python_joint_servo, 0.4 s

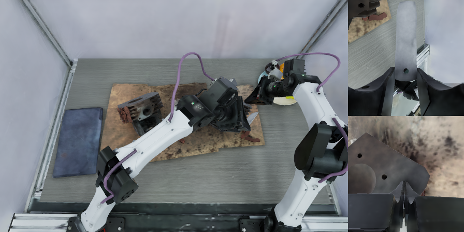R joints -9 124 104 -47 -34 13, 480 -276 102, 41 51 -76, -12 -80 -59, 0. L joints -50 129 128 -41 20 -56, 306 -197 216, 17 -76 -63, -14 -65 75, 32. Camera 38 21 842, 44 1 -90, 1 -100 -1
right.servo_j([-0.153, 2.163, 1.819, -0.823, -0.597, 0.229])
right.gripper.move(0.000)
left.servo_j([-0.877, 2.251, 2.231, -0.720, 0.357, -0.973])
left.gripper.move(0.032)

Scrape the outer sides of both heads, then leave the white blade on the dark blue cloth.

right.servo_j([-0.160, 2.228, 1.933, -0.976, -0.614, 0.164])
left.servo_j([-0.869, 2.140, 2.116, -0.702, 0.332, -0.944])
left.gripper.move(0.000)
